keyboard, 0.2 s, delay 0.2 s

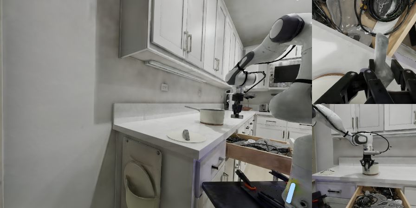R 618 104 955, -3 100 -3, -26 -3 -97, 30. Camera 192, 0 4 100, 100 -4 0

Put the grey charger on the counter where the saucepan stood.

> a50 f1 s13 e2 x30
